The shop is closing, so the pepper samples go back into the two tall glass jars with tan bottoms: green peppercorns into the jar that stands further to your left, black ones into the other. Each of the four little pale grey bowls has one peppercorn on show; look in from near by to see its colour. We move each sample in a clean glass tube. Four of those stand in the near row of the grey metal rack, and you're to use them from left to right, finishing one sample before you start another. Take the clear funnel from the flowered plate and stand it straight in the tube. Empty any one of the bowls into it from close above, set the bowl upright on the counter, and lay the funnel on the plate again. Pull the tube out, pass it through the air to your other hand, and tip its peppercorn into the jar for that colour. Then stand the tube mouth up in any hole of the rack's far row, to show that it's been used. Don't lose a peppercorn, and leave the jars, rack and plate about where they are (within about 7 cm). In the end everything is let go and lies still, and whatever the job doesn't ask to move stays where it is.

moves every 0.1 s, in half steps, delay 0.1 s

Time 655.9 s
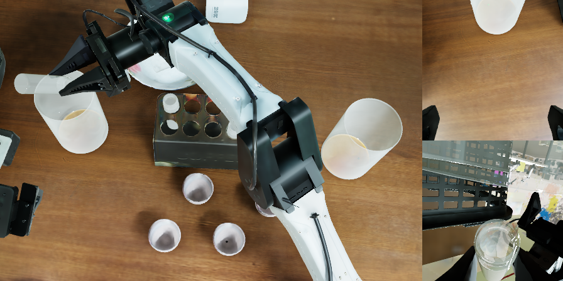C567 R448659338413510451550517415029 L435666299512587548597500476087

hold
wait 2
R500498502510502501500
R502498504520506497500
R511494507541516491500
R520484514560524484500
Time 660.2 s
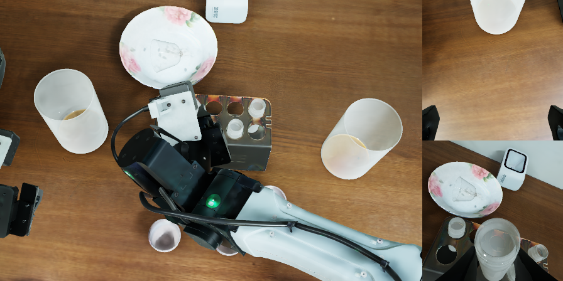C567 R500662330503546589595470512029 L435666299512587548597500476087

R493516573
R487512574
R487516554499496504500
R487524538499496504500
R486526520499496504500
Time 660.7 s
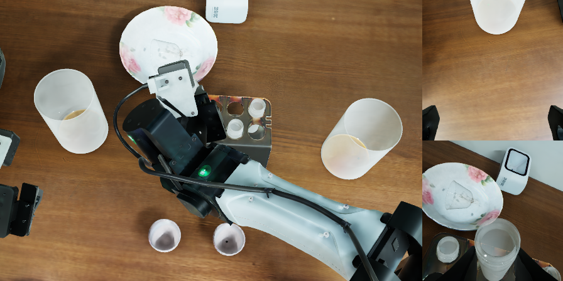C567 R500668341505547588594468511029 L435666299512587548597500476087

R491532511
R497530506
R500532502
R502528502494498501500
R504520501
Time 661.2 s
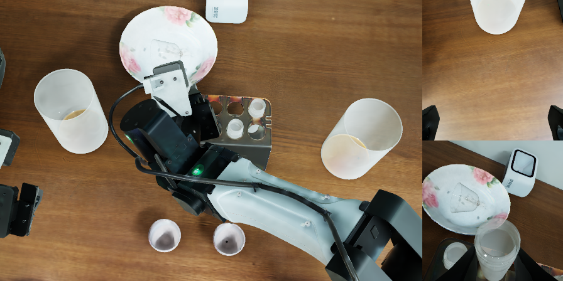C567 R497672343504546589595470512029 L435666299512587548597500476087

R504516501
R504514501
R504514501
R504514501
R504512501
R504506501
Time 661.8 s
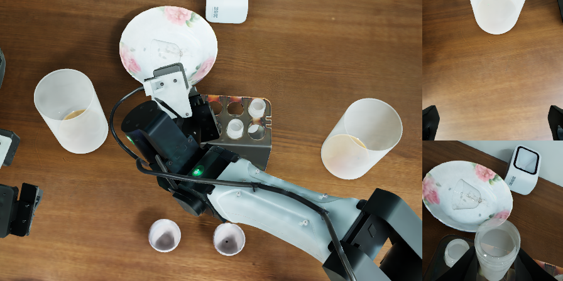C567 R497673343503547588595470513029 L435666299512587548597500476087

R502504502
hold
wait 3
R502502500
R502504498
R500510498
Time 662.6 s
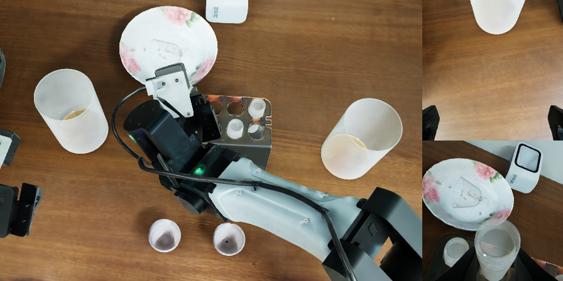C567 R498674343502548588595470514029 L435666299512587548597500476087

R500512498
R496514497
R493514495
R491516493498502500500
R491516491498502502500
